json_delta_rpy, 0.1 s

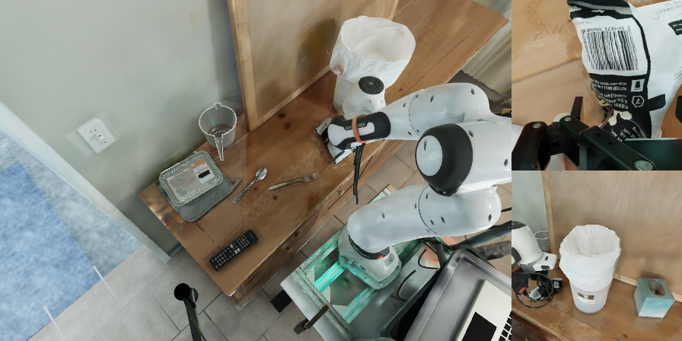R 331 -200 37, 13 -5 -99, 28 96 -2, 88. Camera 9 447 1073, 36 -28 -89, -64 -76 -2

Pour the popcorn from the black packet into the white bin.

{"arm": {"position": {"x": 0.0, "y": 0.4, "z": -0.8}}}
